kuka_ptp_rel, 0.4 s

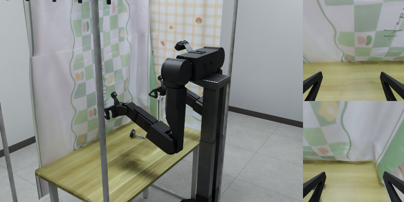R joints 2 6 -1 -114 -4 0 42, 437 -235 288, 93 -2 -36, -1 -100 2, 99. L joints -2 -6 2 114 6 0 -42, 443 231 295, 94 -1 -35, -2 -100 -2, 99. Camera -742 1464 979, 54 -77 -34, -82 -58 0

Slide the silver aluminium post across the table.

R: PTP_REL {A1 0.08, A2 0.32, A3 -0.30, A4 0.18, A5 -0.41, A6 0.16, A7 -0.24}
L: PTP_REL {A1 -2.67, A2 -0.96, A3 -1.50, A4 1.66, A5 3.04, A6 -4.59, A7 3.28}
